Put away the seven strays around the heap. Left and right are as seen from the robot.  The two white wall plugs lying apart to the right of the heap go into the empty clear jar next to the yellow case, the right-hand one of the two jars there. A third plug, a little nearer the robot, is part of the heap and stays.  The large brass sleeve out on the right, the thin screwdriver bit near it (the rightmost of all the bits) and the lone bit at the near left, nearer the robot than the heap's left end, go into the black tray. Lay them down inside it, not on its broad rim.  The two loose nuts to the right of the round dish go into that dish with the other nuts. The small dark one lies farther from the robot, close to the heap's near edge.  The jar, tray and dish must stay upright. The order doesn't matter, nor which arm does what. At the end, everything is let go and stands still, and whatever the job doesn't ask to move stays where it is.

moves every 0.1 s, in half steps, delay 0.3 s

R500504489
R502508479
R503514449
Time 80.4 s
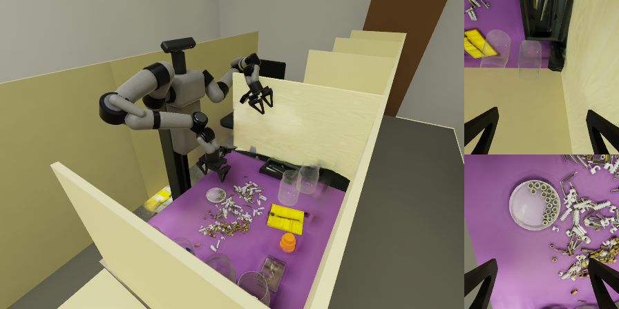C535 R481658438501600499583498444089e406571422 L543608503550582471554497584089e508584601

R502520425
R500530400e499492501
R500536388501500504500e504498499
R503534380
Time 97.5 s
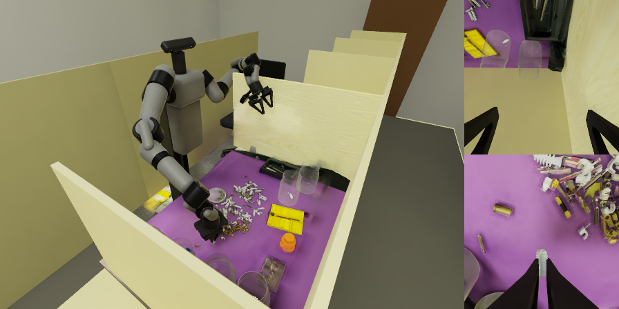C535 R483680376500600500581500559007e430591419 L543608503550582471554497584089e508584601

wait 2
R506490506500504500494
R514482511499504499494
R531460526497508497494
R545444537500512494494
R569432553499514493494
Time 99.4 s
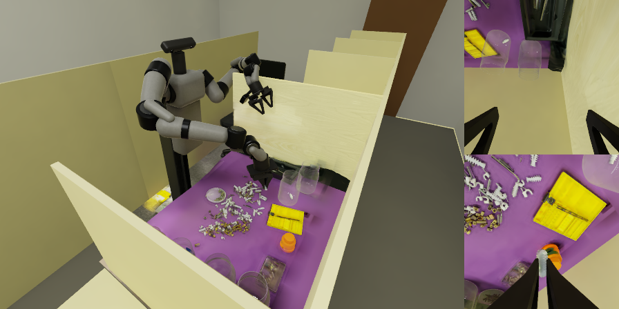C535 R537646415521597493596480518007e438577423 L543608503550582471554497584089e508584601

R587500594500512494494
R566512567500510497494
R549520553500506497494
R525528526
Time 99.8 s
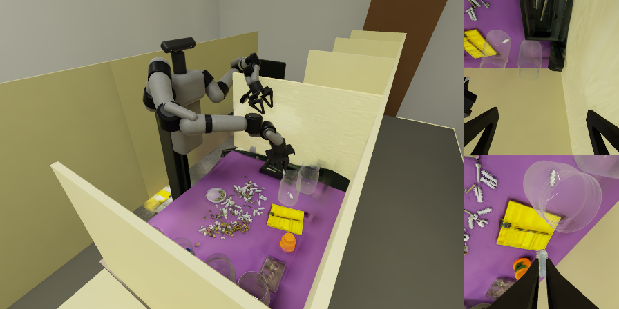C535 R557642433528596491596473506007e451581428 L543608503550582471554497584089e508584601

R510536510
R500532500
R499518504
R499508507
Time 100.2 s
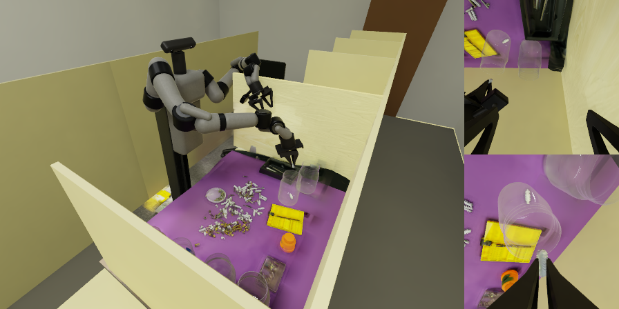C535 R565644439530595490596471503007e459584433 L543608503550582471554497584089e508584601

R499506507
R499506507
R499504507
R500504506
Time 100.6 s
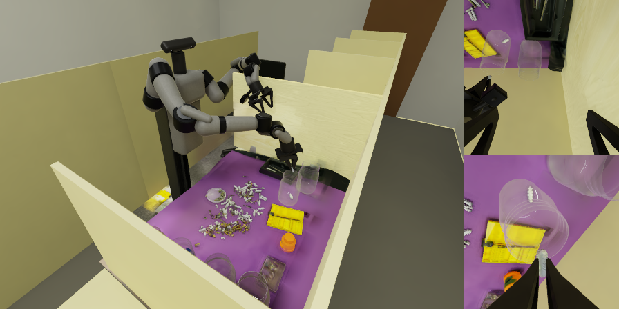C535 R564646438529595490596471502007e460585433 L543608503550582471554497584089e508584601

R500502503
R500502503
hold
hold
hold
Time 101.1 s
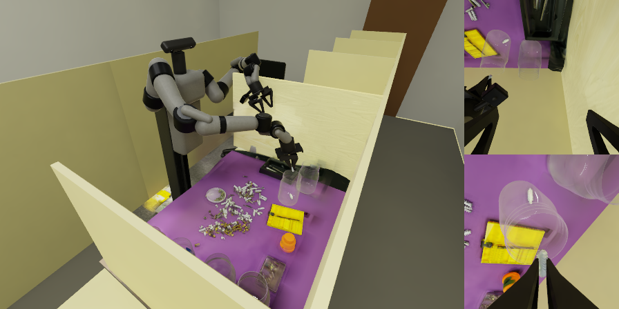C535 R564647439529595490596472503007e460585434 L543608503550582471554497584089e508584601

hold
R501514499
R504526501
R508546500
R513556502
R513554502
R514544503
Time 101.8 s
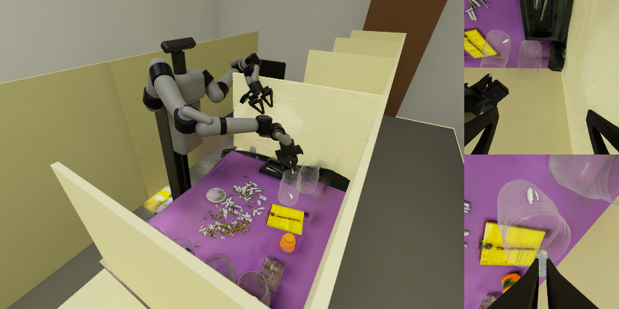C535 R565651438529595489596471503007e461587435 L543608503550582471554497584089e508584601

R513528502
R513518502
R508506500501500499514
R504500501501500499511
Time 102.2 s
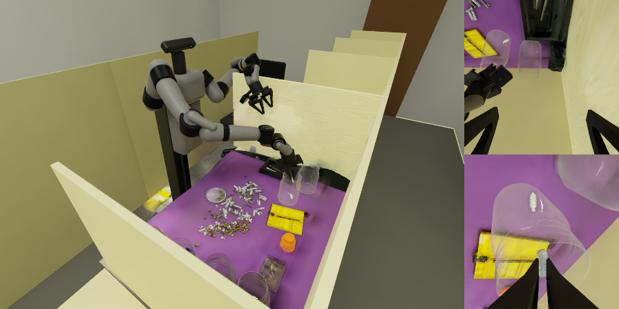C535 R567662438527596489596473504007e464592437 L543608503550582471554497584089e508584601

R504496501501500499509
R503496500
R503496500
R503494500
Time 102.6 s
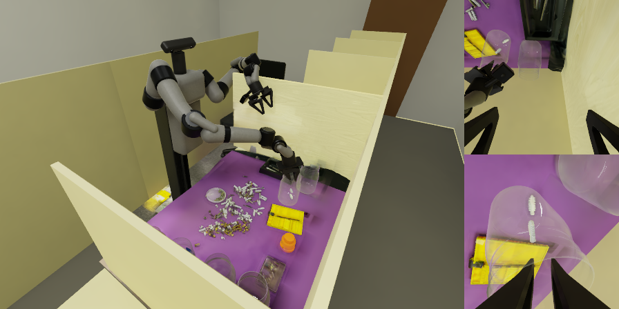C535 R567663438528596489596473504016e465593438 L543608503550582471554497584089e508584601

R503496500
hold
hold
hold
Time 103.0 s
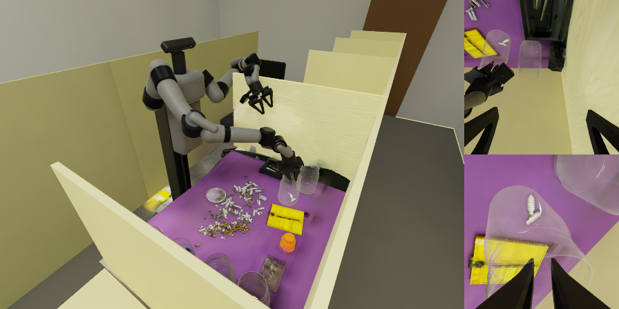C535 R568663438528595490596472504016e465593438 L543608503550582471554497584089e508584601

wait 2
R496486501
R491472503
R483446505
R473428496
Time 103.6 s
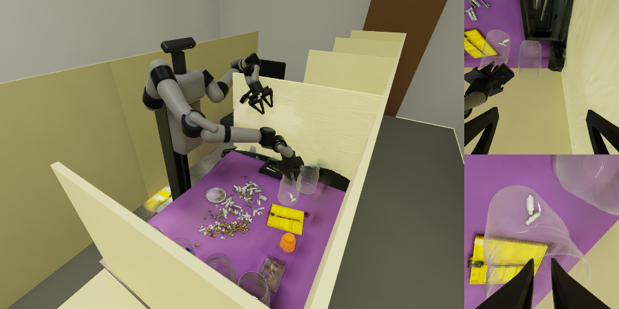C535 R568662438528595490596472504016e464592438 L543608503550582471554497584089e508584601

R455432488499502504500
R438448485499504507500
R401484471500506511500
R375508461501506513500
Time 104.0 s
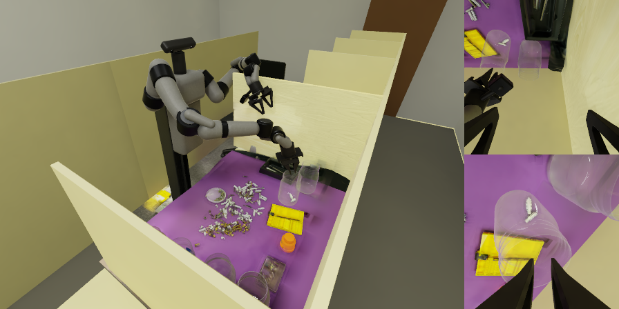C535 R565649441530595492595470505016e458588433 L543608503550582471554497584089e508584601

R358538452501508516508
R355554449503510514508
R360568458506508514505
R363578461504506516500
